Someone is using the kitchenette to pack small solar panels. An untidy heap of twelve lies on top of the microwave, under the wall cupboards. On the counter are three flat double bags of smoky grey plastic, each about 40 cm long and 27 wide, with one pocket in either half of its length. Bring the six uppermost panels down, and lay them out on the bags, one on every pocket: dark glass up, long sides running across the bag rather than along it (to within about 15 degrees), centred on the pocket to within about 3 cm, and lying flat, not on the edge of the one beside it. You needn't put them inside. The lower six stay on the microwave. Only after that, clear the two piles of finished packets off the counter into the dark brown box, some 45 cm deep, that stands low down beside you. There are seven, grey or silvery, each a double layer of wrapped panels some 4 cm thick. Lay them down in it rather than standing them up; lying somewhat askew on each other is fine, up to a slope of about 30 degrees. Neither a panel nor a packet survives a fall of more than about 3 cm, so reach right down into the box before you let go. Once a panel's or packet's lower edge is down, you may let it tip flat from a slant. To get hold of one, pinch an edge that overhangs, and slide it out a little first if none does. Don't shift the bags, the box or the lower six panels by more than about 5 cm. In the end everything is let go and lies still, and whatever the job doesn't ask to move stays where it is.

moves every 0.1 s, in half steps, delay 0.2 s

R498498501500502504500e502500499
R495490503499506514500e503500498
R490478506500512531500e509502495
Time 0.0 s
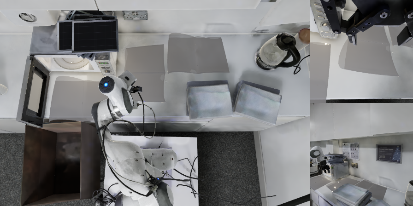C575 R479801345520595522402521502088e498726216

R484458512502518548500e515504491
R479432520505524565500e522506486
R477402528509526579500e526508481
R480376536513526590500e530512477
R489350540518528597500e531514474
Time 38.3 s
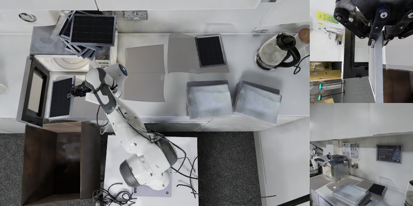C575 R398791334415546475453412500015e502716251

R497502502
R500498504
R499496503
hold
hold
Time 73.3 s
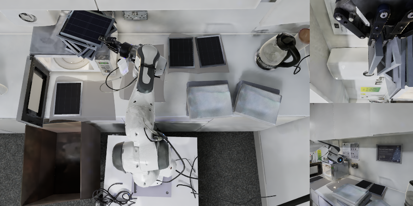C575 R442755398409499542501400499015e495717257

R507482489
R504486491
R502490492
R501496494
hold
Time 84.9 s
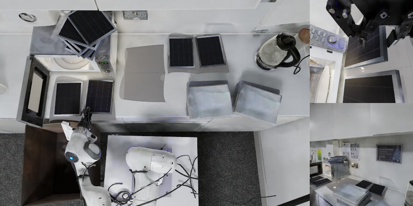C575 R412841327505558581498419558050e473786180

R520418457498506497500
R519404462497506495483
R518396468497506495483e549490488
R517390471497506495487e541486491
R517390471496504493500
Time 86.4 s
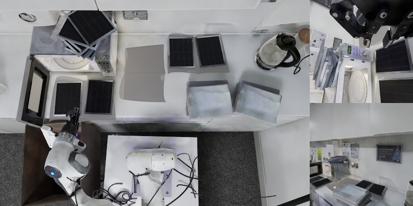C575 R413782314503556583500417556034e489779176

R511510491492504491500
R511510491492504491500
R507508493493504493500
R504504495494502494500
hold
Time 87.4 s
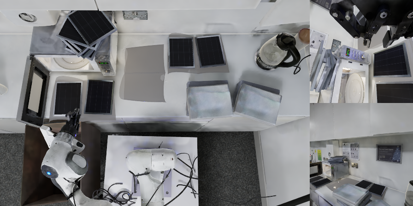C575 R414782313507558581497419559034e488777177

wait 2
Re503500501
R498496497498496501500e506494501
R491492494494492501500e508486502
R486484490488486503500e513472506
R479480485483480506500e520458509
R473478479475474509500e525444513
R466476476470468509500e530432519
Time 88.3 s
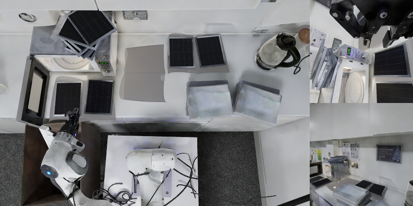C575 R414780313505560580495420560034e489776177

R463470474467462511500e535422523
R461464475466456514500e539414530
R461458479465452515500e544406536
R462450484464448518500e546402544
R465444489465446519500e547396553
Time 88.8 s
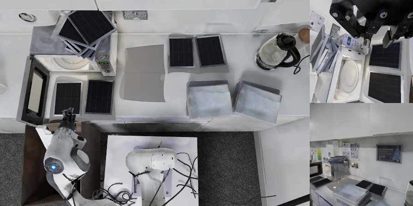C575 R410771311488570570485429569034e493765180

R468436498467442523500e548394562
R472430508471440525500e549394571
R478426521473440528500e549394580
R483424534478440533500e547396588
R491424546482442535500e547400595
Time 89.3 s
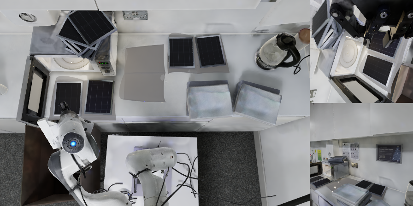C575 R408757312459577549469438572034e500749189

R500428561487444536500e545406604
R507432576491448539500e543412608
R515436589496452540500e539418612
R524444603502458541500e535426617
R531452615506462541500e531434619
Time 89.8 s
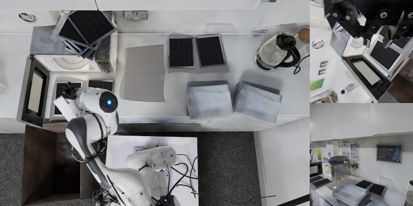C575 R413742325432568527460435564034e507733205

R539464624511468540500e527442620
R546476631515474540500e522450620
R553488639519480538500e517458619
R558500640521486534500e513466616
R563510640523492530500e508472612
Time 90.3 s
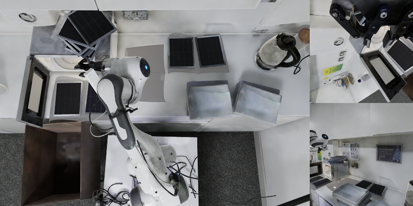C575 R427735350413547517467421551034e512722225

R565518636526496526500e506478609
R568526632528500523500e502484602
R568532625528502518500e499488597
R568536618527506514500e496492592
R566538610528506511500e494496586
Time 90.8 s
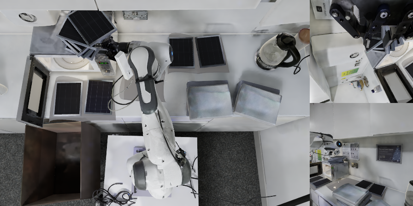C575 R446739378407529523480409535034e513717243

R562540600528508507500e492498578
R556538590526508505500e490500572
R548536578523508502500e488502564
R541532566520508502500e488502557
R533528557517506501500e490504548
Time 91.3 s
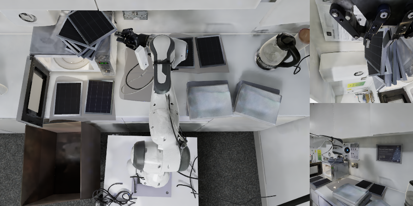C575 R465748398408521534484403518034e513717257

R521522546515504502500e492504540
R509516534511504503500e491504531
R496510524507502503500e492502521
R485504514e494502513
R481500507
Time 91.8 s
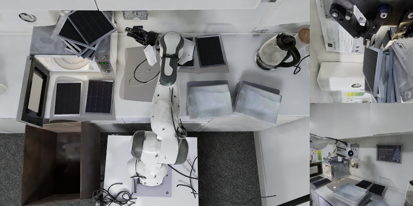C575 R475753407411519541483402508034e512717264

R479498504
R475498501499498506500
R475498501499498506500
R475498501499498506500
R479500501
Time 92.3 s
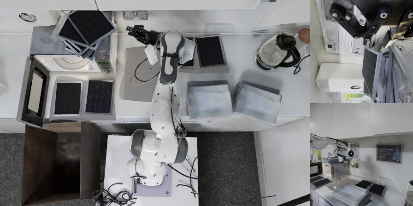C575 R476753408411519542482402507034e511717266

R487502501
R496502500
hold
hold
hold
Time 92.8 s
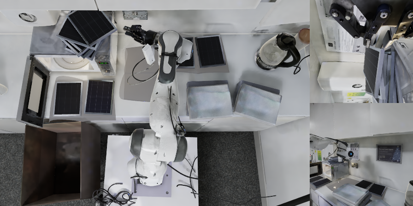C575 R473753409410517541484401507034e511717266

hold
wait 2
R483522503505506511500
R468546508511512521500
R469552507510512520500
R459568514508512516500
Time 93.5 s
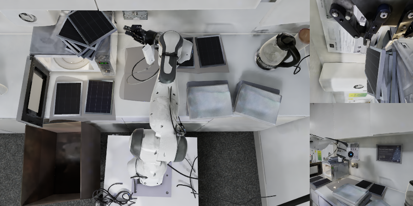C575 R472753409410513542488401505034e511717267

R450566522508514514500
R459548518506512510500
R451536523502508503500
R445522529
R438510536
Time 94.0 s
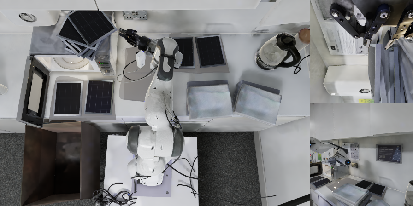C575 R464762412412499548501400500034e508718271

R435506543
R453508538
R466510533500504496500
R477510528500504496500
R486508523500504496500
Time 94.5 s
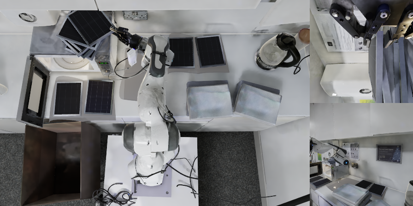C575 R453763416412498548502400499034e504719274

R492508517500504496500
R495508515500504496500
R496508512498504497500
R497508511498504497500
R497508511498504497500
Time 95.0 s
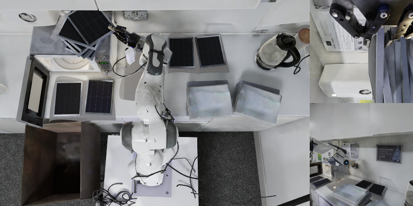C575 R452763418412497548502400499034e503719276

R496506509498502497467
R497504507498502497467
R500502504499502498470
R501500502500500500480
R503498501500500500486
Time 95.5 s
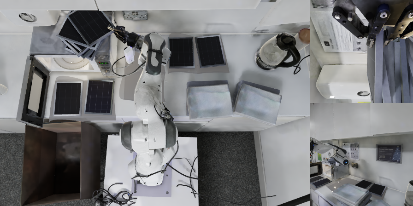C575 R451764419413499549500400500018e502719277

R503498501500500500486
R503498501500500500486
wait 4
R503486501
R503474501
R509454495
R514436489
R511442484
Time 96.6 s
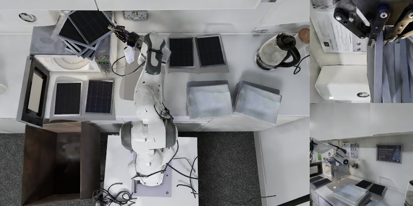C575 R451764420414500550500400499015e502719277

R507450481
R502464480
R497472480
R496474482498496504490
R496474482498496504490
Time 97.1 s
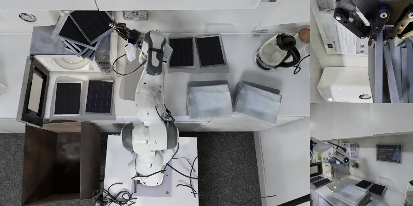C575 R454759421414501551498400499015e503719275

R497476483
R496480486
R496490490
R497500492
R498506497
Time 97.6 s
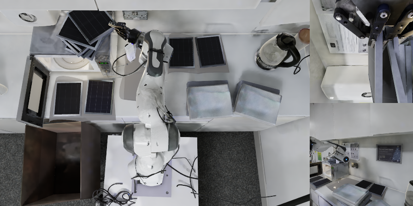C575 R453756419413500550500400500015e504719274

R498508497
R498506497
hold
hold
hold
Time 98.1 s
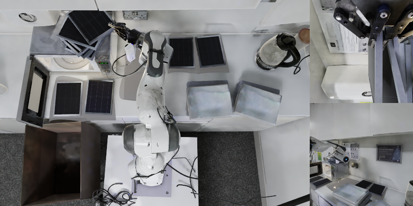C575 R453756418413500549500400501015e504718273

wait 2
R528494488503492505490
R555492475504484510490
R568492470505482511490
R584498465502480511490
R586502464500478512490
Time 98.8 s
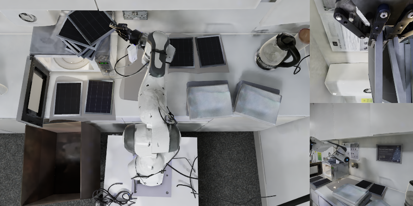C575 R456755416411497546503400499015e505718273

R574506468497478511490
R573512469496480509490
R574518468494480509490
R568518472495480508490
R571522470494480506490
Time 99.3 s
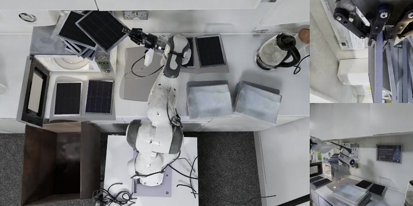C575 R472754407407490534510401498015e508719275

R574526471493480504490
R567526475492482503490
R570534476491482501490
R570540473490480499490
R564542474489482497490
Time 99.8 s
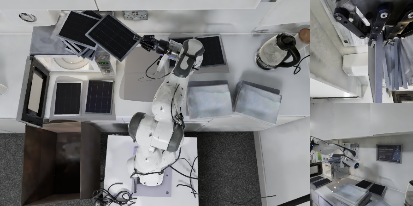C575 R485757399404486524515401501015e509721280

R562552476490482495490
R561560474488482491490
R554560476489482490490
R551570476490480487490
R548578475492478484490
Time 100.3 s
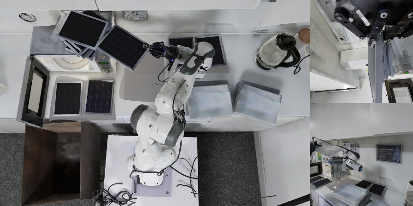C575 R496764391402488516513401508015e510723287

R543576478494480483490
R538584481495478480490
R535590481494476478490
R530586484494476478490
R527592486496472474490
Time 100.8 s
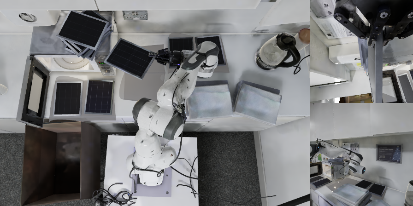C575 R502777385400498506502401514015e511727294

R525598487497468472490
R523584491497470476490
R519586493498468473490
R516590495498464471490
R512572497498470478490
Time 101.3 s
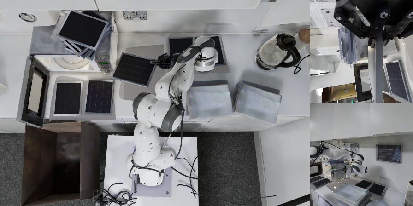C575 R505793381402515492483403515015e510732303

R507568500501470478490
R504564502502470480490
R504562500502470480490
R505552504502476485490
R506548506502480485490
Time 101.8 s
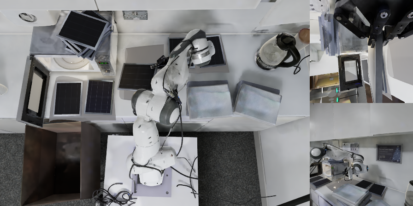C575 R506804379408530476467406511015e508738309

R507544507502482487490
R508542505502482487490
R506538506503484489490
R506538506503484489490
R506538506502484492490
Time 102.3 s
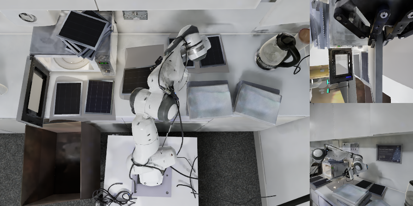C575 R505810379413538467458409506015e506740312

R506536506502484492490
R506532506500488493490
R508526505501490494490
R508522505501494497490
R508518502
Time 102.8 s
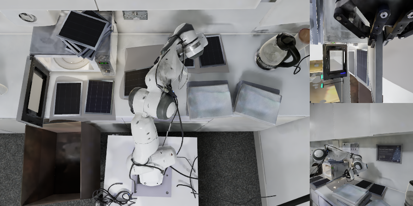C575 R505814380418543463454411501015e505742313

R508516502
R508516502
R507514503
R507510503
R505506504
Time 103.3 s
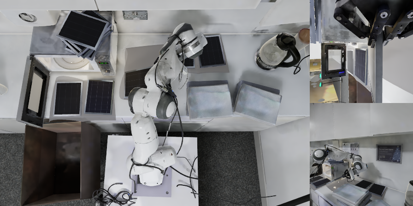C575 R505815380419544462453412500015e505743314

R506500501
R503496501
R501494497
R498494497
R497494495
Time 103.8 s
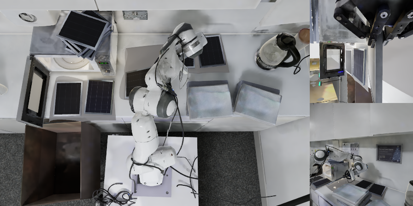C575 R506817380419544461452412500015e505744315

R497494495
R496510493497498502490
R495528491497496502490
R496538493
R497544495
R499538498
R502530499
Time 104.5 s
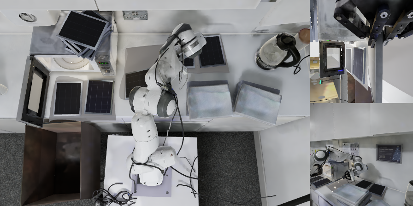C575 R505819380419543459453412500015e505745316

R501520502
R502512503
R502508503
R500506504
R500506504502502499519
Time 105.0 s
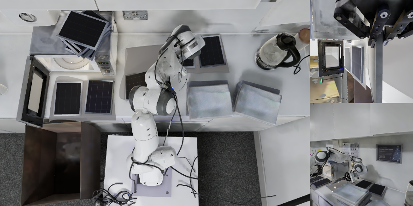C575 R505823379420542458453411500015e505747318

R500508504502502499519
R500508504502502499519
R500510504502502499509
R507528503502502499512
R511546503502502499511
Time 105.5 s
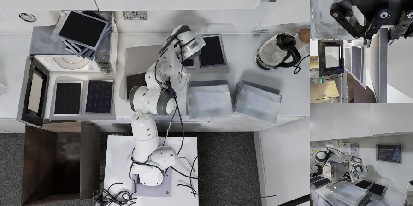C575 R505823379420542458453411501033e505747318

R515566502502502499517
R519580500502502499509
R519590500
R517592501
R530568503
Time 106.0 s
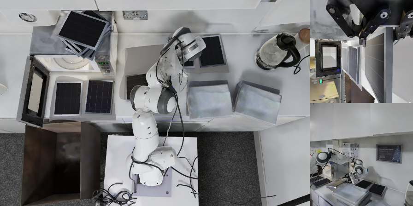C575 R508830379419542459453411500050e506750320

R544542506
R556520510
R567508513
R560482510
R553462505
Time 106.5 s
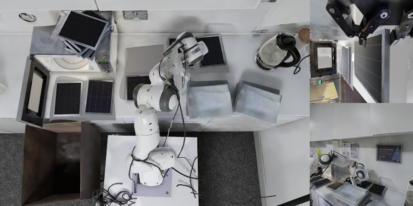C575 R514840379419543460453412500050e509755323

R542438503
R536424501496496498500
R524422485495496496483
R514422470494498494483
R506426456494498494487
